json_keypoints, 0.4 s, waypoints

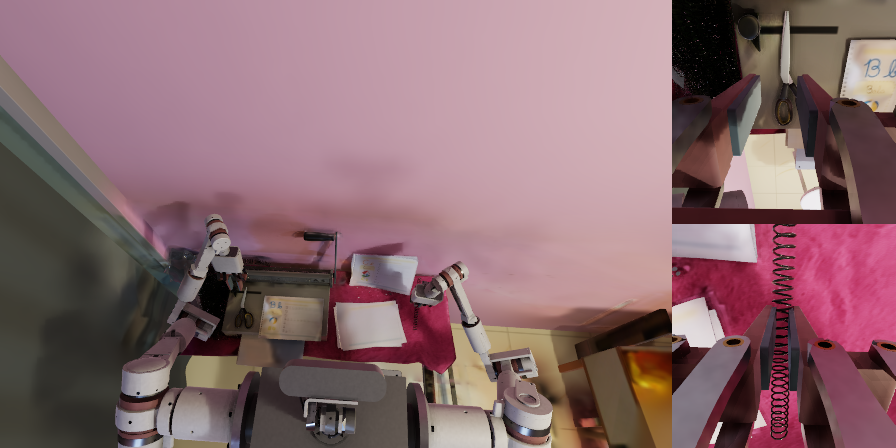R 398 -280 61, 13 -2 -99, -13 -99 0, 8. L 382 341 172, -20 0 -98, -1 -100 0, 24. Camera -17 -2 1323, 49 2 -87, 6 -100 1
{"right": {"points": [381.7, -277.7, 179.8, 399.5, -266.4, 60.9, 395.8, -294.1, 61.0]}, "left": {"points": [405.6, 341.3, 289.6, 381.5, 319.1, 172.1, 381.9, 363.5, 172.0]}}

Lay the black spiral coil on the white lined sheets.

{"right": {"points": [355.8, -221.7, 192.6, 376.5, -221.4, 73.8, 363.1, -241.0, 73.8]}, "left": {"points": [404.7, 340.9, 286.7, 379.5, 318.1, 169.4, 379.9, 364.1, 169.3]}}
